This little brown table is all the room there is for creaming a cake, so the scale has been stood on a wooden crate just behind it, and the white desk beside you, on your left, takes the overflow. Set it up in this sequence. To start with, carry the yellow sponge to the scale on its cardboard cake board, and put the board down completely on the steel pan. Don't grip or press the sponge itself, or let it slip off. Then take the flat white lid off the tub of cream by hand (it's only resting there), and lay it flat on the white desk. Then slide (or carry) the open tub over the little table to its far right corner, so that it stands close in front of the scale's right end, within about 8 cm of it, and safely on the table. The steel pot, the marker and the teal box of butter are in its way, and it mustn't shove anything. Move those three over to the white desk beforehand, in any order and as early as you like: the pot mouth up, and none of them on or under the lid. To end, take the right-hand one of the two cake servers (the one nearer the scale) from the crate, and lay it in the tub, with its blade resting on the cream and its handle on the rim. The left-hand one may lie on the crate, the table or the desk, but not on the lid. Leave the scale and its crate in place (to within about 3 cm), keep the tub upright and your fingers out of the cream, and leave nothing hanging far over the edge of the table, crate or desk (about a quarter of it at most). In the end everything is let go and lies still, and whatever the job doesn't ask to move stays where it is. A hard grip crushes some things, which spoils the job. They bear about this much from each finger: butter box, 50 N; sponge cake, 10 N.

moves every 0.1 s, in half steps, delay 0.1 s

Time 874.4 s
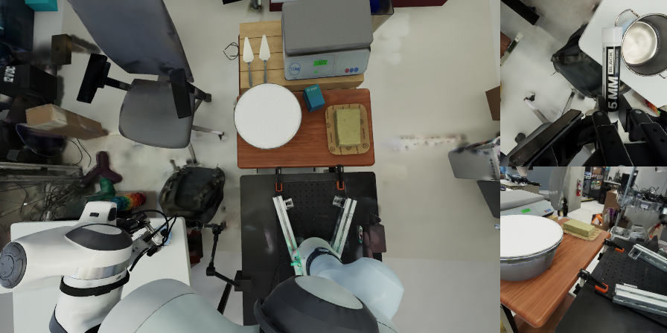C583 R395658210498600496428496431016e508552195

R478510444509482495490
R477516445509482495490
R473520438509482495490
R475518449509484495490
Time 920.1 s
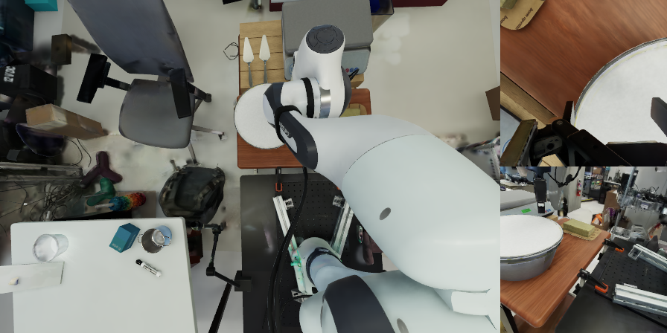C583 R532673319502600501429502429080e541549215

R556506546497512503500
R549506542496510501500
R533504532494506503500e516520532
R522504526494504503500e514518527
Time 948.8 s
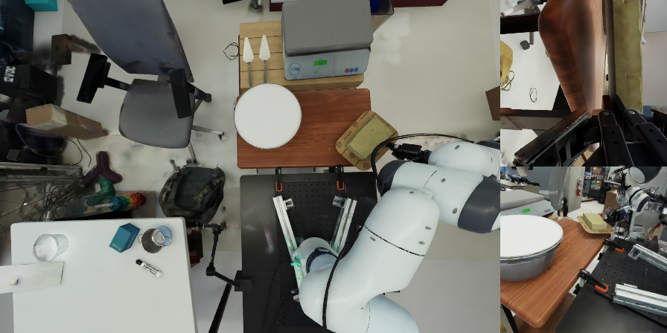C583 R624701288415520548484402513006e593615243

R501488504494502503494
R501488504
R501490504
R501492501
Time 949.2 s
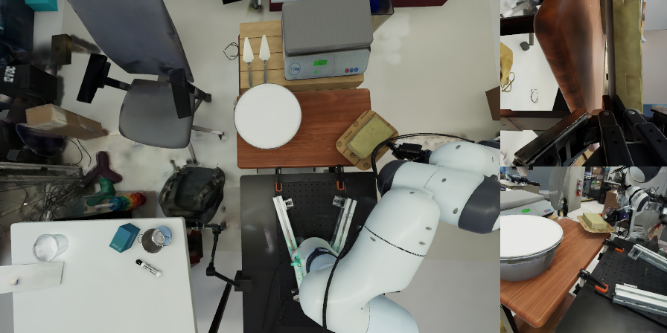C583 R624700288415520548486402515006e593614244

R503496500
hold
hold
hold
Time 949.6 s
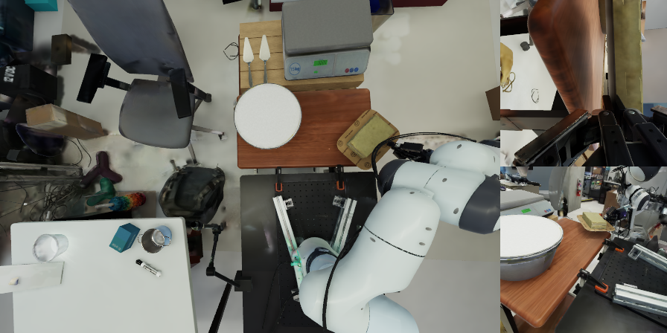C583 R625699288415520549486402515006e593613244

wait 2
R498492513501502499494
R496484525501506499494
R494466546501510499494
R493452566500514500494
R492434589501520499494
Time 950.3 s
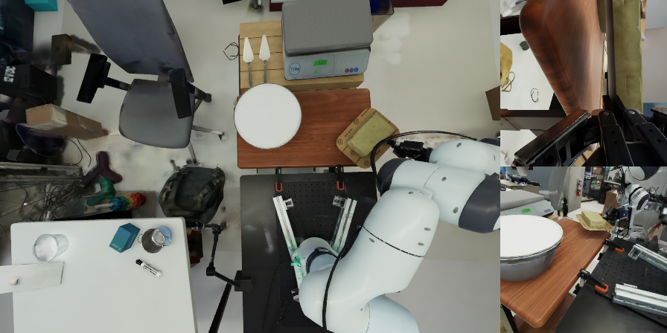C583 R623697292416520549486402516006e590611245

R492422603501524499494
R488416614501528499494
R485412617501530499494
R483422611501530501494
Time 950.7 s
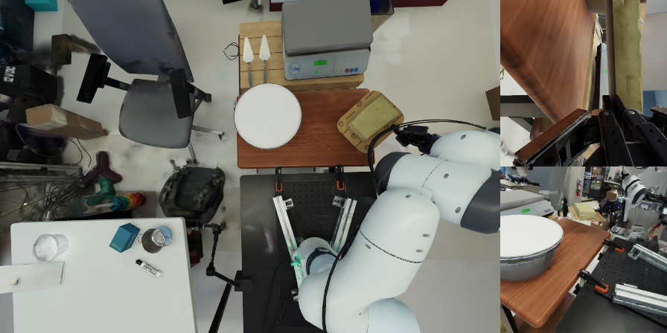C583 R621686307420522557486403518006e584602247

R482434601501528501494
R484446589501526501494
R482456587503526500494
R479460590504526502494
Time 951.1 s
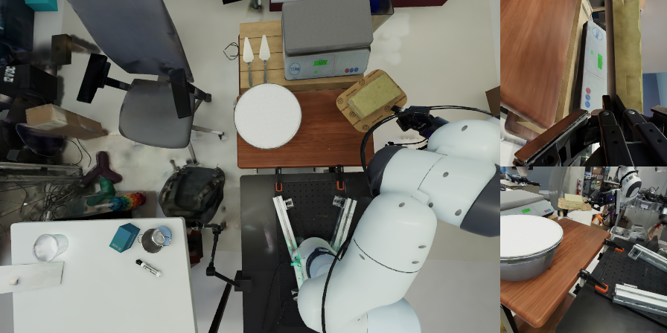C583 R617678321426523564487403520006e575594248

R478462588504524502494
R471466592504524502494
R468468595504524502494
R469470591506524500494
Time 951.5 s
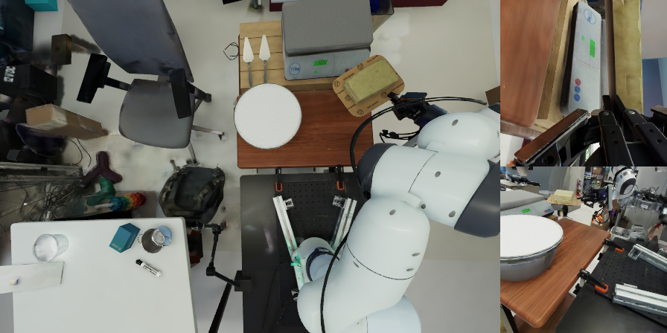C583 R611675333432524569489403522006e568590249

R467472593507524502494
R465474592507524502494
R468476589507524502494
R467476591506524500494
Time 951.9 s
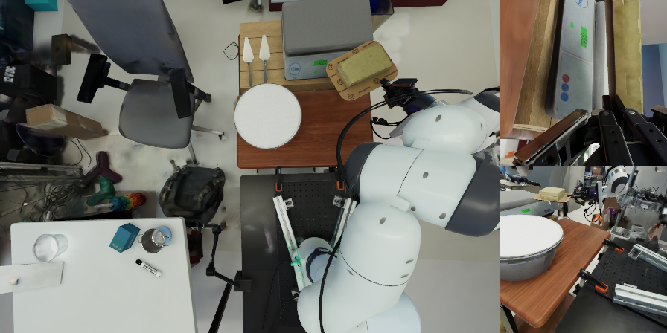C583 R604674345438524575490403523006e560587249

R468476592506524500494
R469474591506524500494
R468474592506524500494
R468474595506522500494
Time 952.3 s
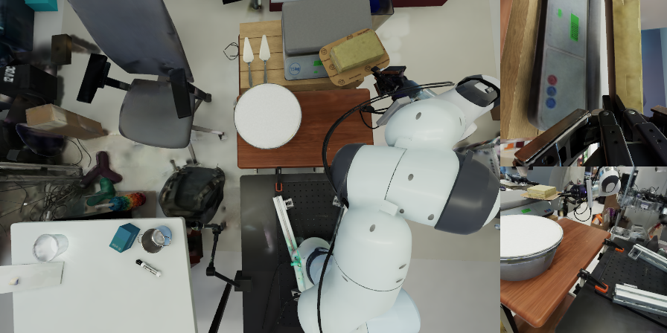C583 R597673356445524580492403524006e554586249

R469474594506522500494
R471474598506522500494
R470474601506522500494
R472474599506520500494
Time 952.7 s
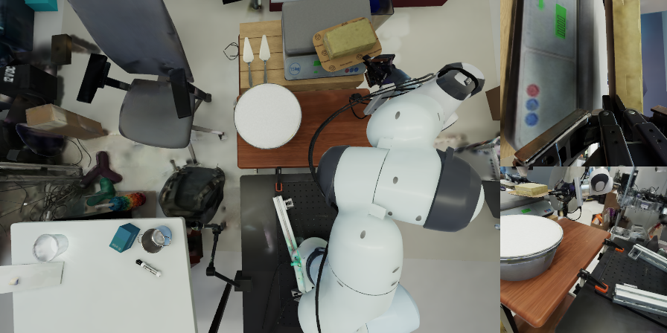C583 R589672367452525584494403525006e548585249

R472474602507520499494
R470476604507520499494
R473480601507520499494
R470484604504520499494
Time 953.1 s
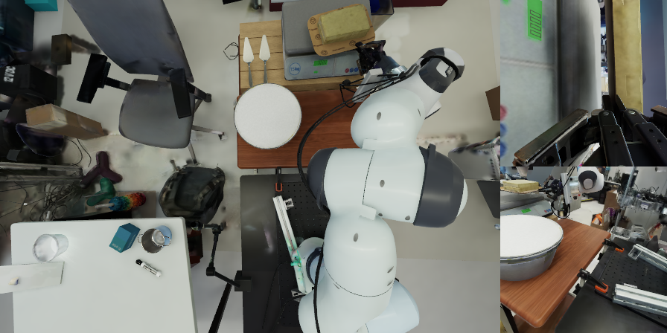C583 R582669379458524588496403525006e544586249

R469490605504520499494
R482496584504516499494
R484498577506514497494
R490500572504512496494
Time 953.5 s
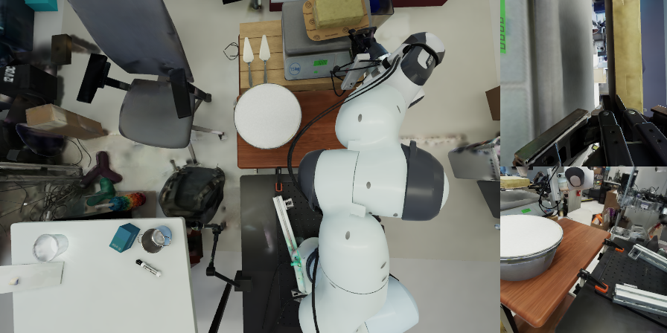C583 R576668389464524590498403525006e540588250

R500514559497510494494
R502528547490508493494
R506542536483506491494
R506552527478504488494
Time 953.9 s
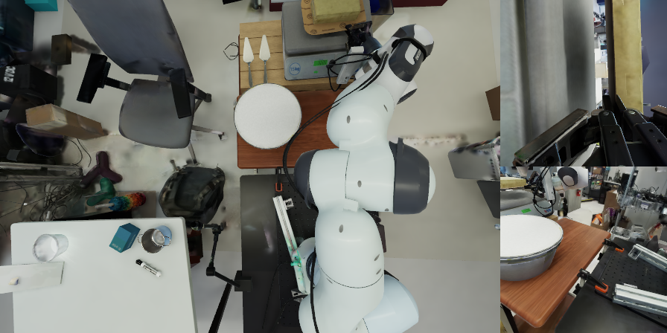C583 R576670393468529590498404529006e539592251

R506544524476500486514
R506530524477500483506
R506520524471498478514
R506520524464496470505
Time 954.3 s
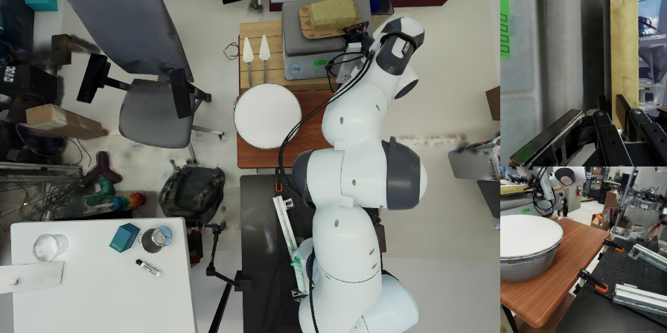C583 R576674394469541586494409541014e539594251

R509524510470496473508
R513526496478498476500
R519528482489500483500
R524530470492500486500
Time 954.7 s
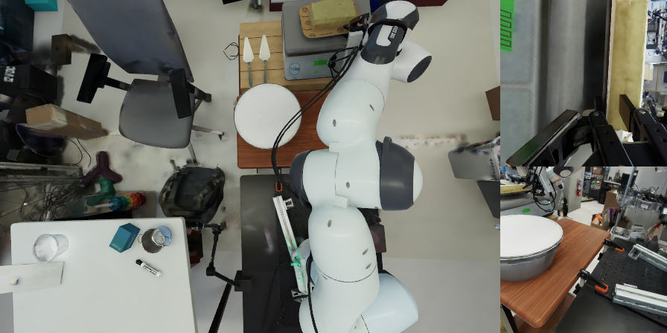C583 R575674394470553579487415551022e537594251

R529502454495500488512
R528470445498500489512
R522444444499498490519
R514432444500496492510
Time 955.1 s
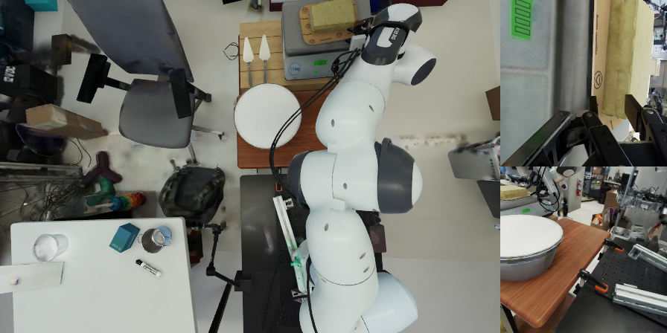C583 R580671389473555579486416553034e536590249

R505458455499494493509
R499486466498494491500
R495510477498494491500
R496522484496494490500
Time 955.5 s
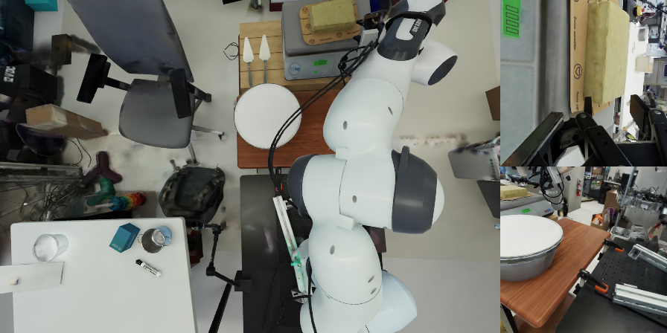C583 R581663385473554580488416553044e535583246

R498522489498494489500
R498520491498494489500
R500514494499496490500
R501508499500498494500
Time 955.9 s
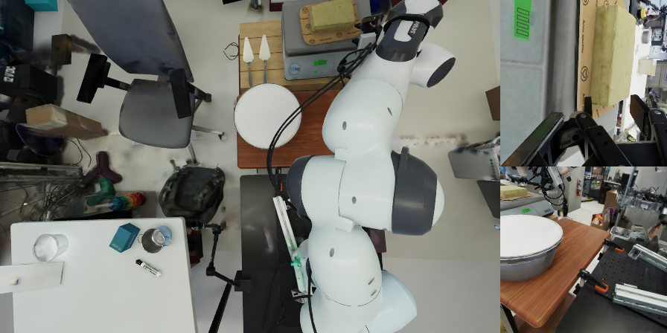C583 R580665383473556578484417553044e534582246

R503504500
R504502502
R503502503
R503502503
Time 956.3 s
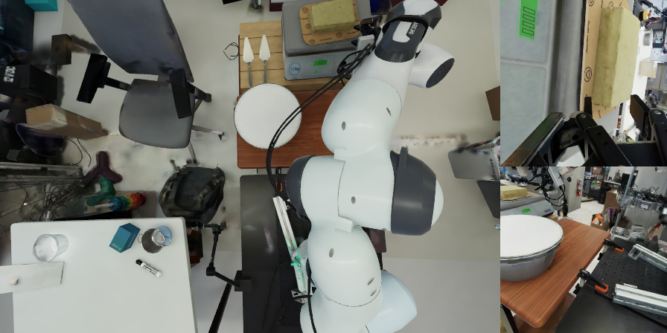C583 R580666383473556578482417553044e534582246

R503502503
R503502503
R503502503
R501502504
hold
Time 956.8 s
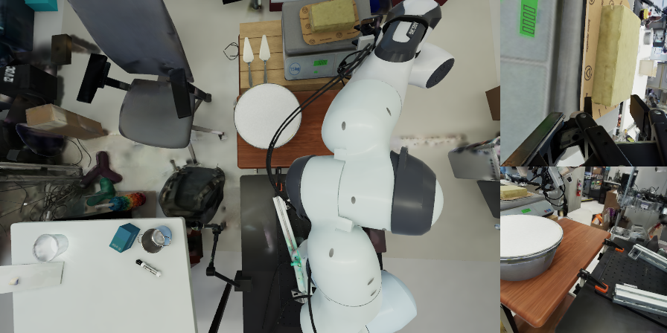C583 R581666383473556578482417553044e534582246

R500502503
R500506497500498500500e501502501
R499520479499492499500e504496499
R496540449494482497500e510488496
R489562412493468498500e516476491
R478576373493456501500e525464485
R464578337496446504500e533450477
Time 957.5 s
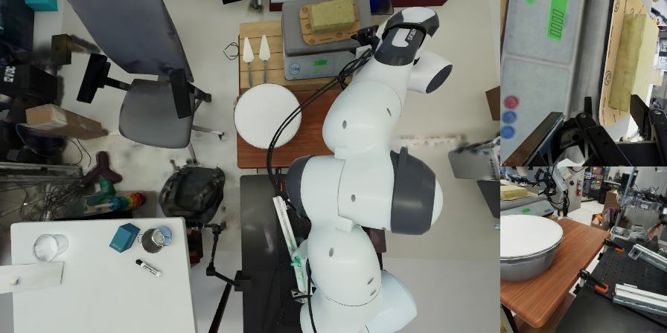C583 R580675374467560573473420554044e535582246

R444570307500440511500e538436470
R417552283506436519500e543426464
R390528269513436526500e544420456
R374502263521440532500e543418452
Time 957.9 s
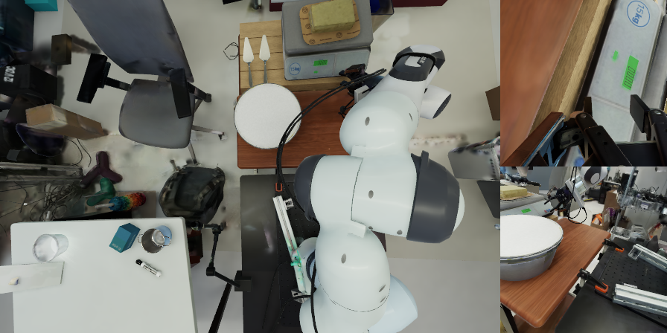C583 R572690346444560557460420545044e538578244

R364476267527446538500e542418448
R363452281531454542500e542422448
R372434302532462541500e540428449
R391424334532472538500e537436452
